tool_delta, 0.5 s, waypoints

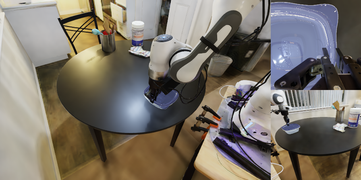R 109 565 516, 0 100 -1, -71 -1 -71, 17. Camera 631, 1 69 72, 100 -2 0

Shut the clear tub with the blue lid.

R500499501500500500483
